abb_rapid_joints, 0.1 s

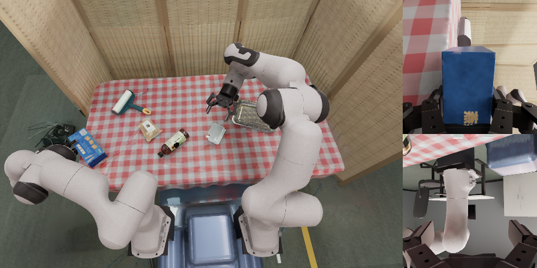R joints -10 38 17 -93 29 68 -11, 430 -60 229, -84 45 -29, -48 -88 0, 85. L joints 66 73 9 -71 -72 68 15, 388 680 28, 67 -74 1, 0 1 100, 46. Camera -136 11 1120, 47 0 -88, -1 -100 0
T_ROB_R: MoveAbsJ [-9.8,37.8,17.4,-93.1,29.3,67.8,-11.1], vmax, fine, tool0;
T_ROB_R: g_MoveTo 84.8;
T_ROB_L: MoveAbsJ [66.5,73.3,8.7,-71.1,-71.8,67.9,14.5], vmax, fine, tool0;
T_ROB_L: g_MoveTo 45.9;

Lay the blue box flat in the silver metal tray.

T_ROB_R: g_MoveTo 85.0;
T_ROB_L: MoveAbsJ [66.3,71.7,9.0,-72.6,-71.5,67.5,14.5], vmax, fine, tool0;
T_ROB_L: g_MoveTo 46.0;
